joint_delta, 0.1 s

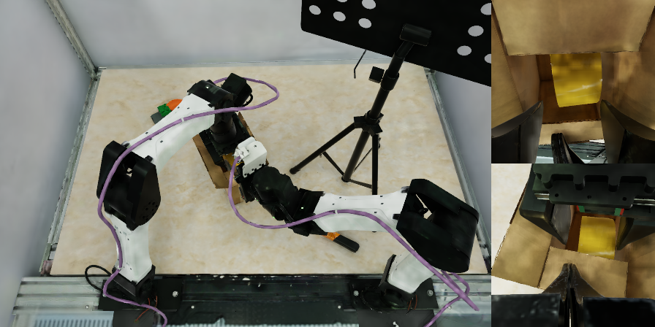R joints 63 91 46 26 24 8, 263 63 134, 74 58 -32, 61 -79 -3, 0. L joints -33 112 100 -68 -2 -60, 319 73 120, 14 -5 -99, 46 -88 11, 56. Camera -158 16 950, 48 3 -87, 0 -100 -3

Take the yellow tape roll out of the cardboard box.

R500506500471482497500 L499506482532498499499
